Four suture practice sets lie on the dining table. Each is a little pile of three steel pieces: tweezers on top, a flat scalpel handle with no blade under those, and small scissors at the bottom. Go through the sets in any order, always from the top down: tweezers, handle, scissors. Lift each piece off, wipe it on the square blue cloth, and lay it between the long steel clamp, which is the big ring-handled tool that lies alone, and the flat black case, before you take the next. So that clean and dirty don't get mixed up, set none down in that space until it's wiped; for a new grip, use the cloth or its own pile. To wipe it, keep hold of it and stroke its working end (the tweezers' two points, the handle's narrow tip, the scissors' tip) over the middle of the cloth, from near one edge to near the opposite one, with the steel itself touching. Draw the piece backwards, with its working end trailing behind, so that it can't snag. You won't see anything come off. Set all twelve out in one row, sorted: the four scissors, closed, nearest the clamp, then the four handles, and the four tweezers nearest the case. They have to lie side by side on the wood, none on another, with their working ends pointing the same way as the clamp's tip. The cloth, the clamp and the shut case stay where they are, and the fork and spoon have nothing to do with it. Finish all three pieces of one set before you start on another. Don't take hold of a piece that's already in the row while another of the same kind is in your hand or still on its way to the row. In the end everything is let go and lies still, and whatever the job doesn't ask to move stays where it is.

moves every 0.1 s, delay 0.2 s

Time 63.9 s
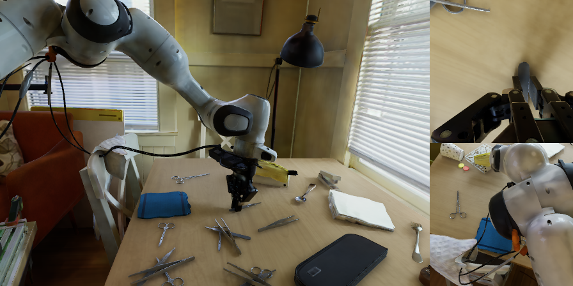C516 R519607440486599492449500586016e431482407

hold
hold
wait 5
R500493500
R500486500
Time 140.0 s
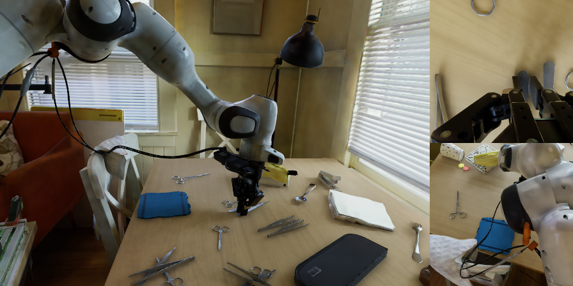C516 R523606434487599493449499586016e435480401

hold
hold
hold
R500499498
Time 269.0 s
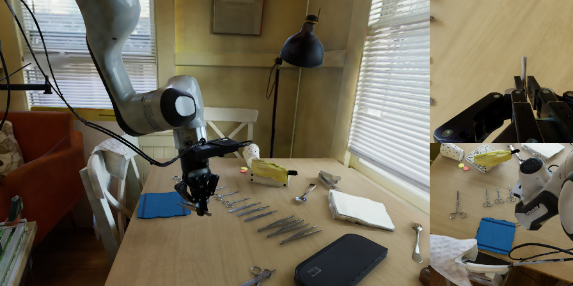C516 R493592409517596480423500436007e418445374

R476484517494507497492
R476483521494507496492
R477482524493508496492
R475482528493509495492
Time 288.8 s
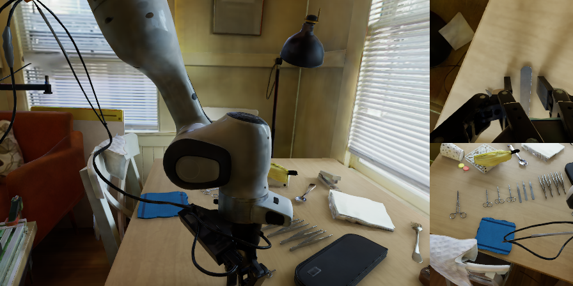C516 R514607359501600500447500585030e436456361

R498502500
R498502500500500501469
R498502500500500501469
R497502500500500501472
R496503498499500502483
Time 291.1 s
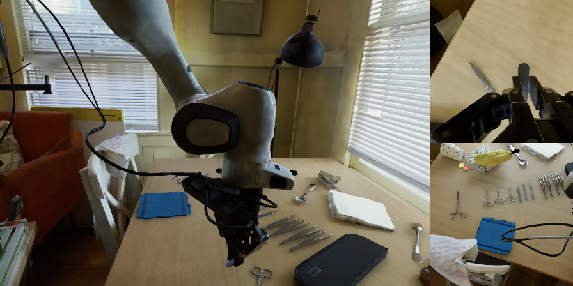C516 R512594368496600498434498575012e428450362

R469486527494482503490
R468485531494481503490
R468484533494480503490
R470483530494481502490
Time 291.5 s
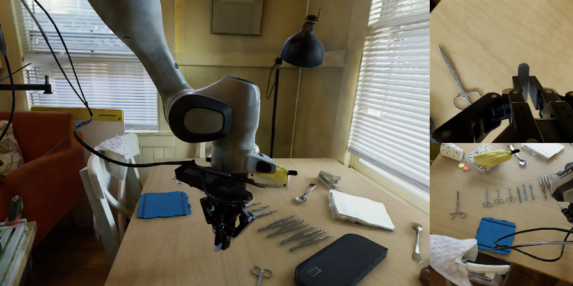C516 R505593378493600493422499563012e425448366

R470483530494481502490
R470483531494480501490
R472483527494482501490
R471484529494481501490
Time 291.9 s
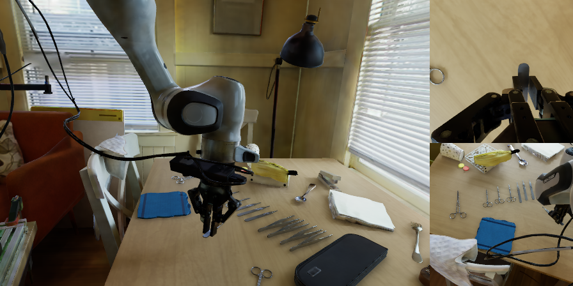C516 R498593390491599488412498547012e423447370

R471484530493480500490
R473484527493481500490
R473484528493481500490
R473483529493480499490
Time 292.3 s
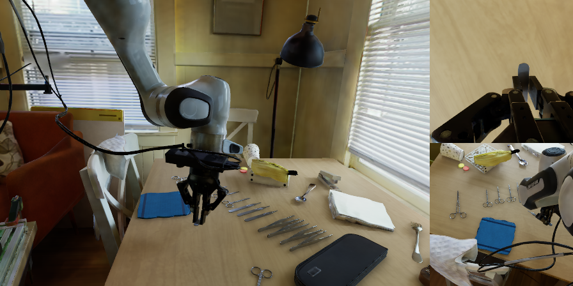C516 R491593401492598482405498530012e420447374

R476483526493482499490
R476483528493481498490
R477483530492480498490
R480483527492481497490
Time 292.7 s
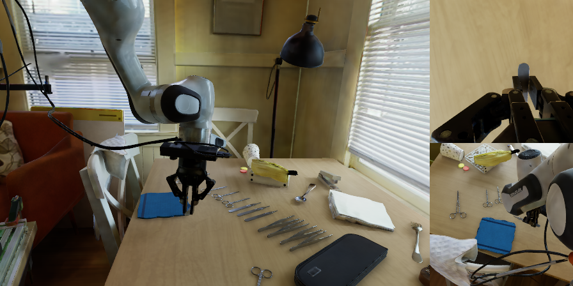C516 R483593412494597476401497511012e418447378

R481483530492481497490
R482484531492481496490
R484486529493482496490
R484488531493481496490
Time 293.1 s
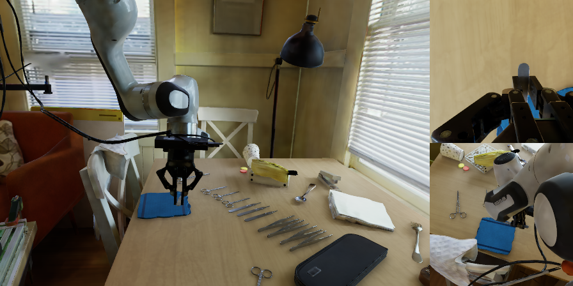C516 R476592423499596471400497492012e415447382

R486489530493481496490
R489491526493482496490
R492491523493482495490
R495491519493484495490
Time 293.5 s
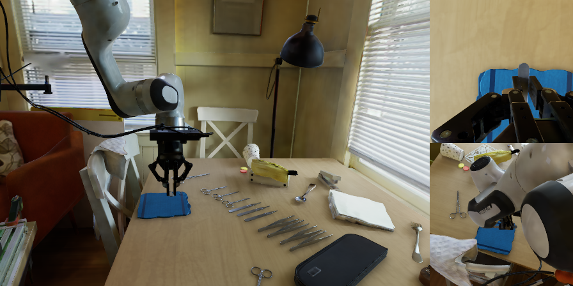C516 R469591433506594467403497474012e412447385

R498491514494486495490
R502495508496491496490
R505498502497494496490
R508501499497497497490
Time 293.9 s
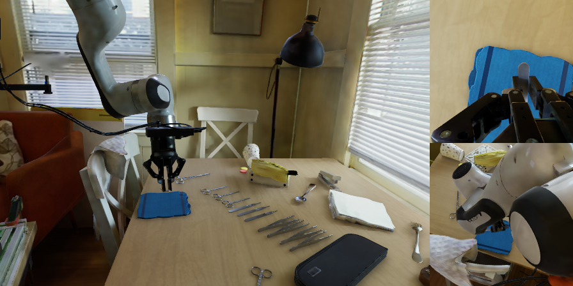C516 R465591439513593465408498460012e411448389

R508502498498497497490
R508501499498498497490
R508500500499498496490
R509500500499498496490
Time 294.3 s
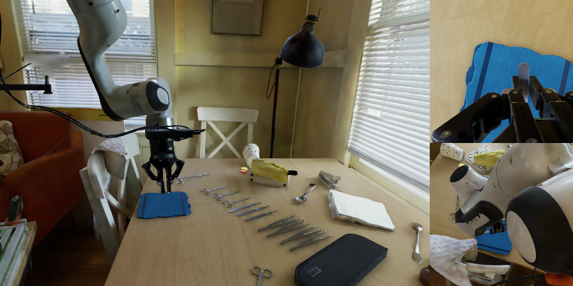C516 R464594439513592463409497458012e412449390

R509499500500498496490
R509497501500499496490
R509495501500499495490
R509494502501499495490
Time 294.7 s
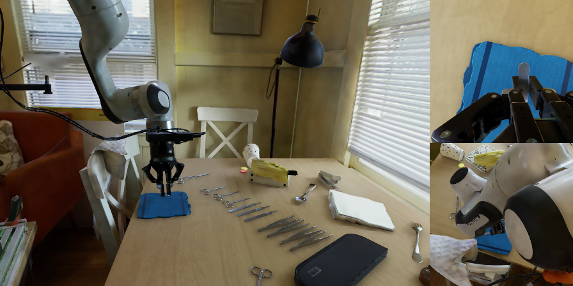C516 R464596439513592462410496457012e412451391

R509493501501499495490
R509493501501499495490
R507494501501500496490
R504494501500500497490
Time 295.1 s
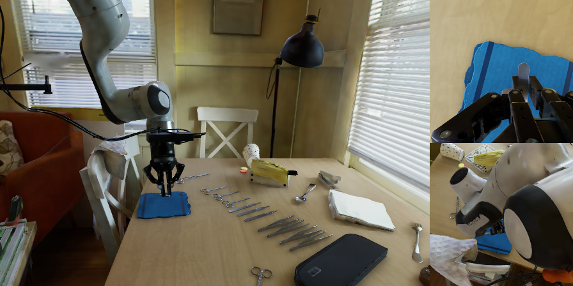C516 R465596439514592463410496457012e413451392

R501495501
R499495500
R498496499
R499496498
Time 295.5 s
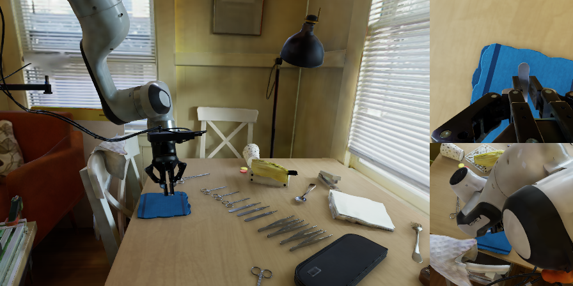C516 R467595440517591463410499456012e412451392

R499497497
R499498496
R498500496
R497500496
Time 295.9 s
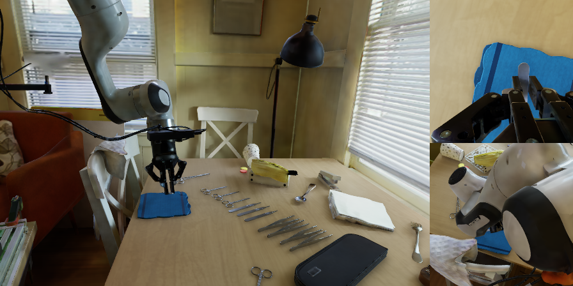C516 R467594440518591463410500456012e412450392

R498500497
R498500498
R499499499
hold
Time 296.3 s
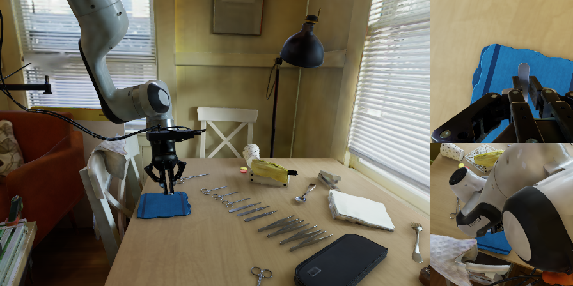C516 R466594440517591463410499456012e412450391

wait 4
R500502500
R500504501
R500505501
R500506501499500499490
R500507501
R500508501
R500509502498500499490
R501510502
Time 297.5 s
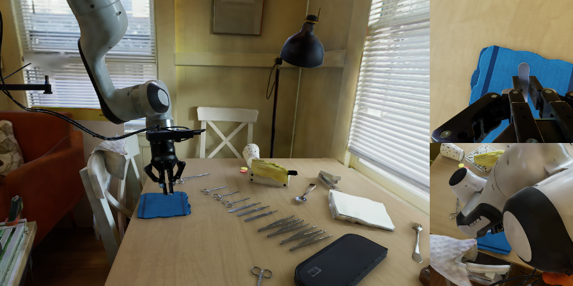C516 R466594439518591462410499456012e412450391

R502511502
R502512503498501499490
R503512503
R503513504
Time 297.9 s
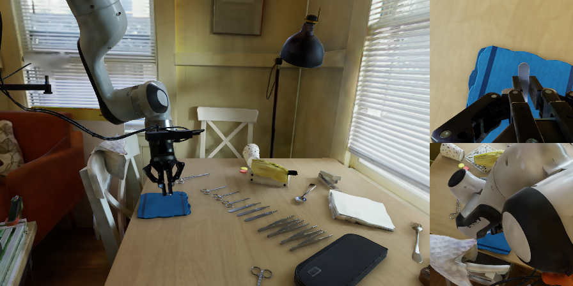C516 R466595438518590461410499456012e411450392

R500500500500500500490
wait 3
R500502498
R500504495
R500505493
R500506491
R501506490
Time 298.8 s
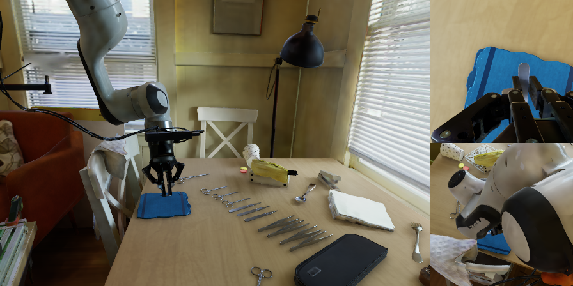C516 R465595438518590461410499456012e412450392

R500500500
R500500500500500500490
hold
hold
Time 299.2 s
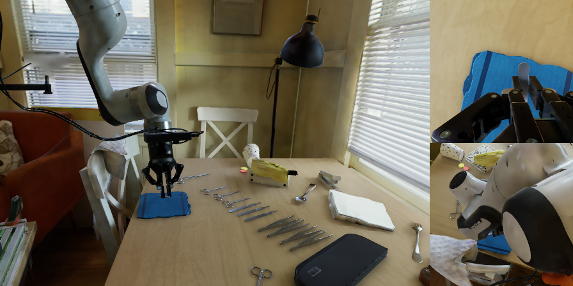C516 R465595436518590460410498456012e411450391

hold
R502505497
R504510493
R507511486
R511512480
R513512476
R514511475
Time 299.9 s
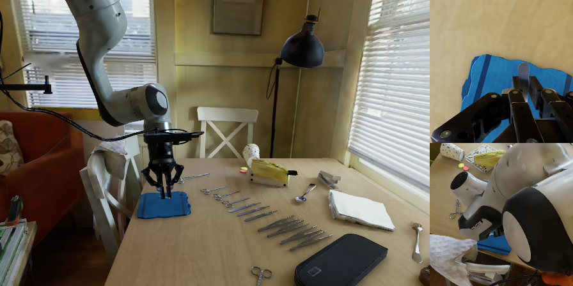C516 R465596434517589459410498456012e412450391

R513509475
R512507476
R511506476
R510505476502498500490
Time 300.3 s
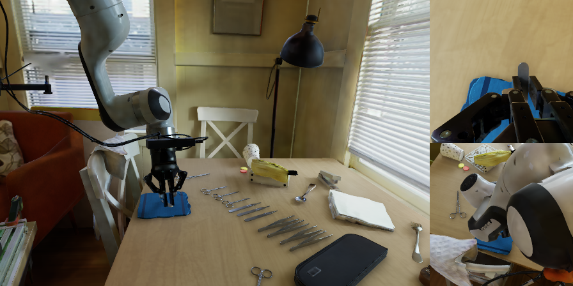C516 R469598427517589458409498458012e413450390

R509504476
R509504476
R508504476502498501490
R508504476503498501490
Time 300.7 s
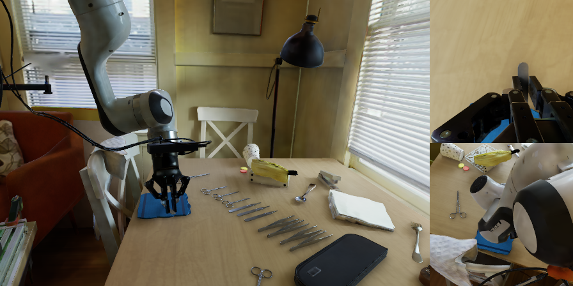C516 R472599419518588457409498458012e414449388

R508504476503498501490
R507504476503498500490
R506504480503498500490
R505504484503498500490
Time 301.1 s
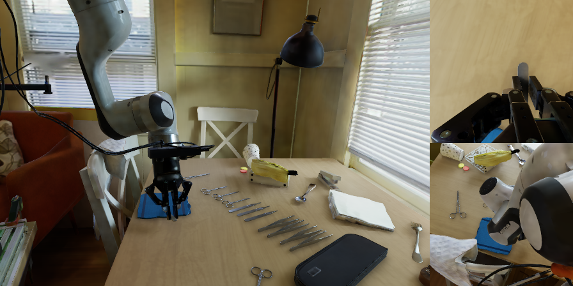C516 R474599412518588457409497458012e414448385

R504486486503498500490
R504468487502498500490
R509464493504504501490
R513465496505510501490
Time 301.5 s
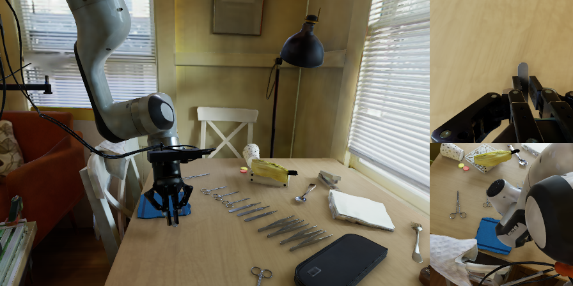C516 R475599406518588457409498458012e414447383

R519477501506517502490
R526489506506522503490
R535498510506525503490
R542504514507527503490
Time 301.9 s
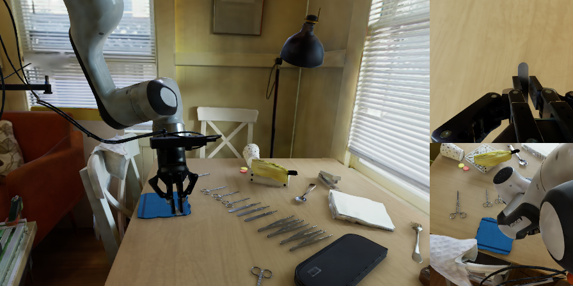C516 R478589405514590459405500468012e411443378

R547509516507527503490
R549512517506528503490
R550514517506528502490
R550514518506529501490
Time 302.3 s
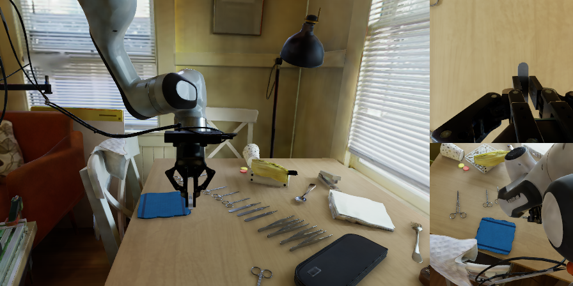C516 R488586407503593463400500493012e415445378

R550514518506530500490
R550513518505530499490
R551513518505530499490
R551513518505530499490
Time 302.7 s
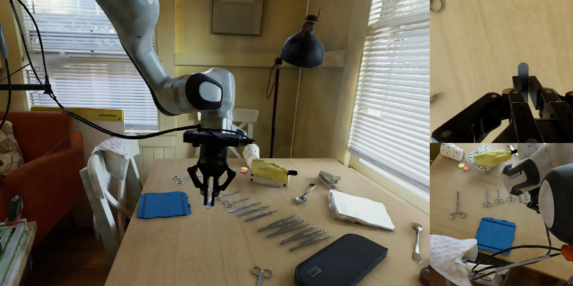C516 R500587411493595470402500520012e423451381

R552513518505530498490
R552513517505530498490
R552517517505530498490
R552521517505530498490
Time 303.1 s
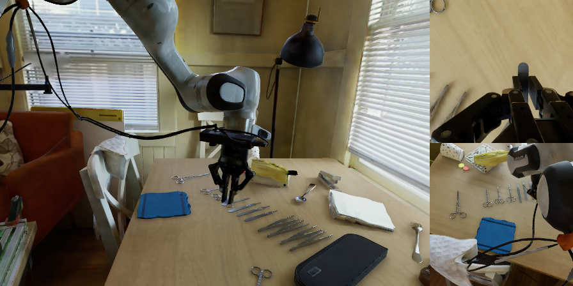C516 R512586415488597478412500547012e430458383

R550528516505531497490
R547534515504530497490
R536531511503522498490
R530533510502519498490
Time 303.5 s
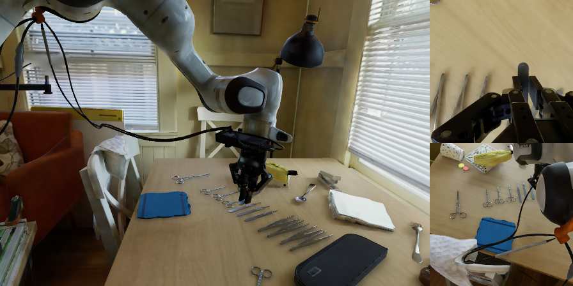C516 R524588419487598487429500570012e436465384

R526532509502517498490
R523530508502515498490
R520530506502511498490
R517529504502507498490
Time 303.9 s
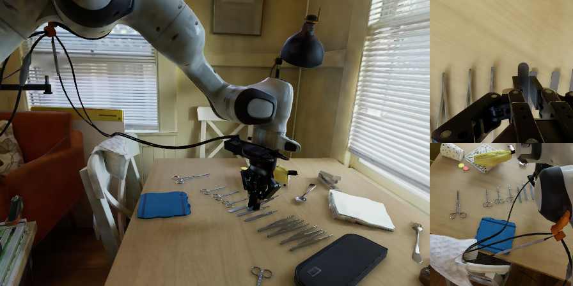C516 R530595421487599491442500582012e441473386

R514527503502505498490
R513525503501504498490
R512521503501503498490
R512521503502503498490
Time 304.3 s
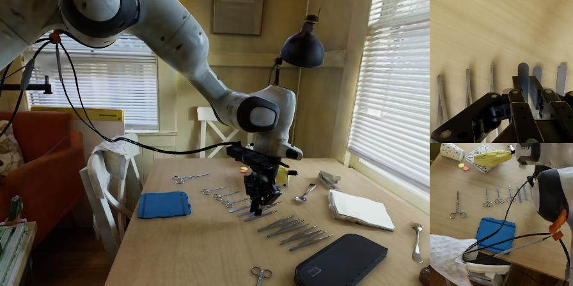C516 R531599422486599491447500585012e443476387

R512521503502503498490
R512520502502503498490
R512520502501502498490
R512519502501502498490
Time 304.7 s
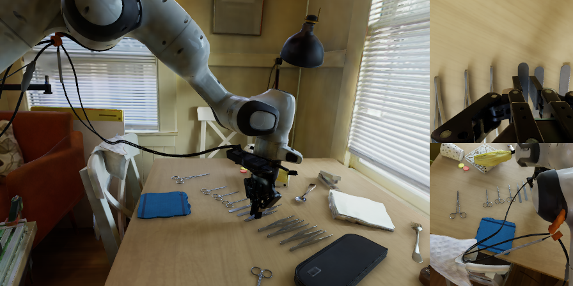C516 R531601422486599491447500585012e444478387

R512517502502502498490
R511516502502502498490
R511515502502503498490
R511514502502503499490
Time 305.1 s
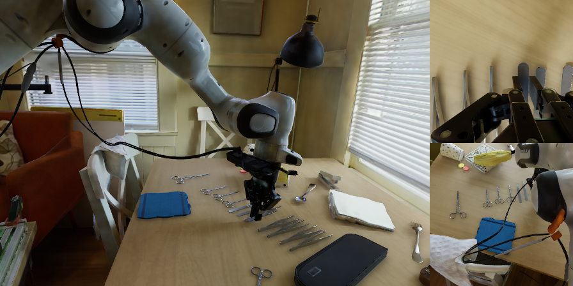C516 R532603422486599491447500585012e444479387

R511514502502503499490
R510513501
R507510501
R504505501
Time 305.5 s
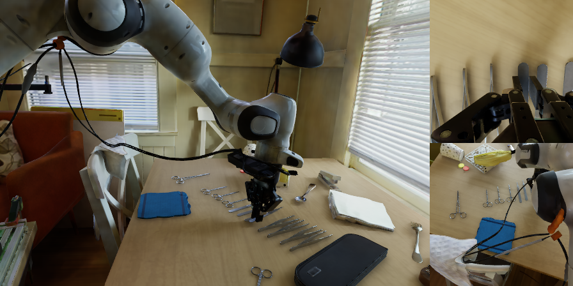C516 R533604422487599493448499585012e445480387

R502500501
R500500500
R500500500
hold
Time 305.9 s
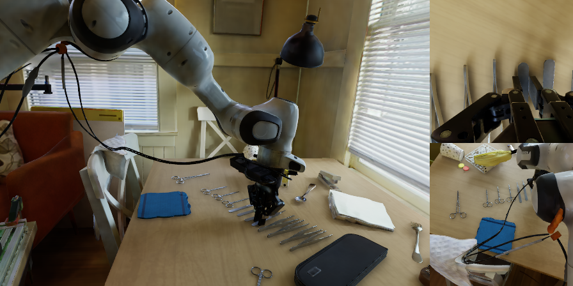C516 R535607422487599494449499586012e446482387

hold
R498500499
R498500499500500500514
R498500499500500500513
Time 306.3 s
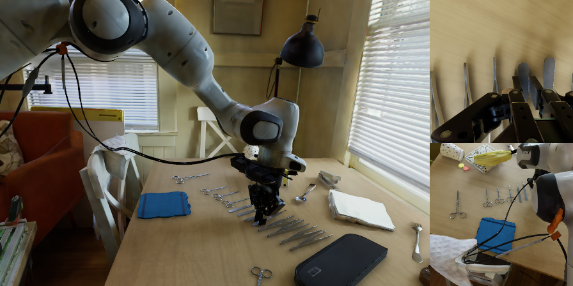C516 R535607422488599494449499586012e446483387

R498500499500500500513
R498500499
R498499499
R498499499
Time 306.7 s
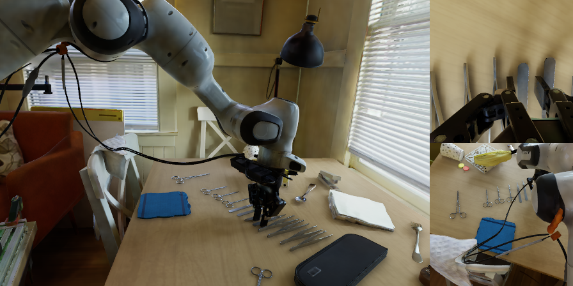C516 R535607422488599494449499586025e446483387

R498500499
R498500499
R498500499
R498500499
R498500499
R498492499
R498485499
R498475499
R497464499
R495455494500505500506
R492450488500511501506
R488460479500518501500
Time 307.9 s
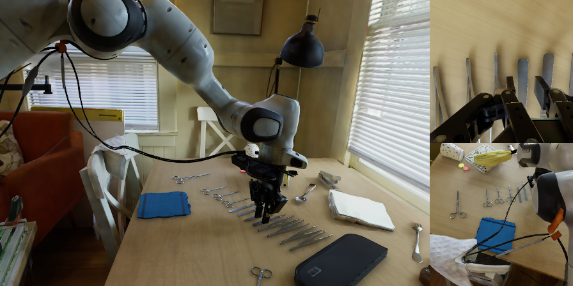C516 R536603423489599495450499586025e445481387

R485471473500523502500
R482482467500526501500
R482489464500527501500
R484492464500527499500
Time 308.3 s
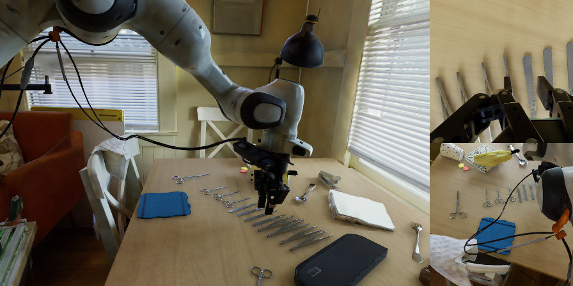C516 R537594417490599497466499594031e443474384

R485491464500527499500
R485490465500527498500
R485489466501528498500
R485488467501528498500
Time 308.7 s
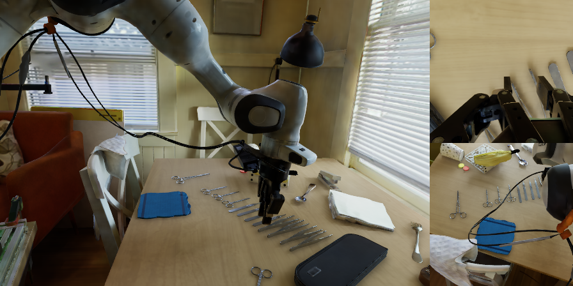C516 R534595406490600499493500600031e441469382

R485488467501528498500
R486488467500527498500
R486489468500527498500
R486489468500527498500
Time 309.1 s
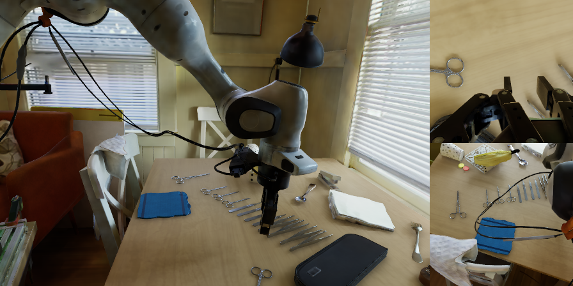C516 R533595395493600501521501598031e438464379

R487489469500527498500
R487489469500527498500
R487489470500527498500
R487489471500527498500
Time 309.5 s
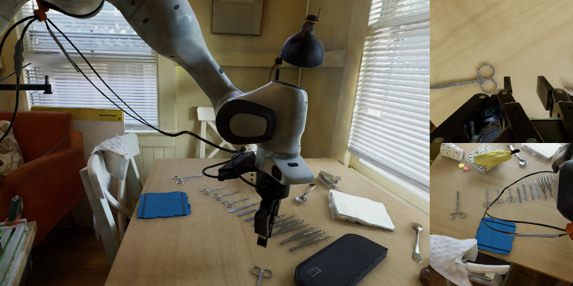C516 R531594383496600501548501588031e436461376

R488489471499527499500
R488489473499527499500
R489490475499527499500
R491497482500525498500
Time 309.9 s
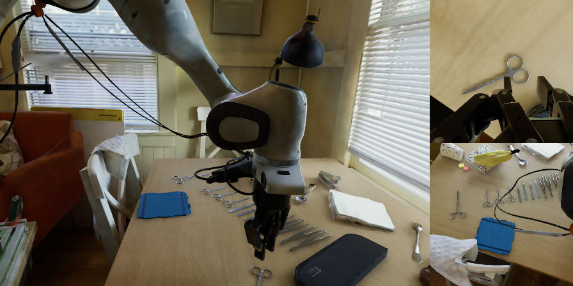C516 R529594372498600501571501571031e435459375

R492505487500522499500
R494504495500537499500
R496501501500554500500
R499498504499567500500
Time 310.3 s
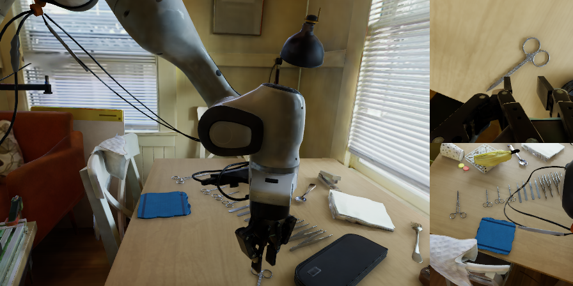C516 R527595364499600500587500549031e434458374

R501498507499572500500
R501508507499552501500
R500516506500530501500
R500522504500513502500
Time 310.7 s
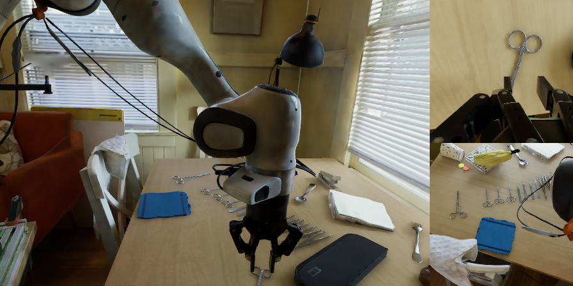C516 R526596363501600500599499487031e433458378

R503519502500505501500
R506516504
R508513507
R509511509
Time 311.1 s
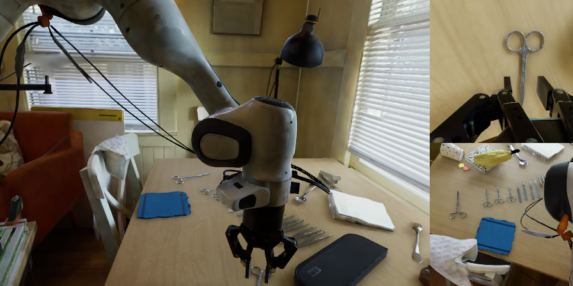C516 R524601363500600499595500469031e435461381

R509509509
R509509508
R509507508
R509506507
